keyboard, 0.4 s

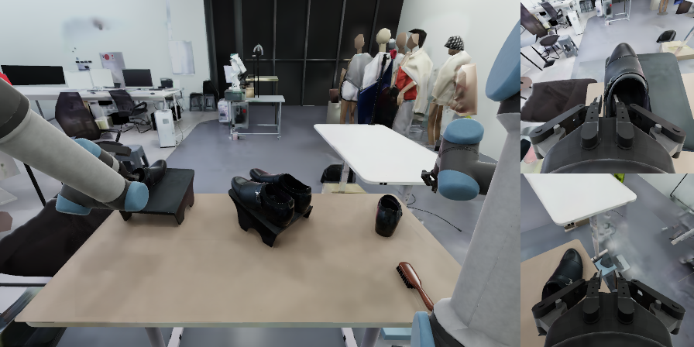R 602 413 712, 37 82 44, 83 -8 -55, 25. L -488 434 812, -6 69 72, 99 12 -3, 22. Camera 583, 0 45 90, 100 0 0

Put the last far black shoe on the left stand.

R> x1 L> d1 r11 s5
